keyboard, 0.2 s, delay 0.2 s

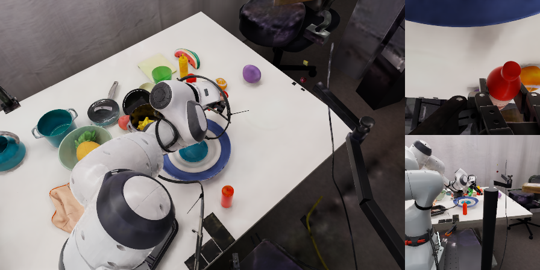R 44 781 657, 44 72 54, -78 0 63, 31. Camera 857, -1 83 55, 100 1 0

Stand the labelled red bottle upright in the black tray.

> a9 r4 s22 k4 q1 j1 x31
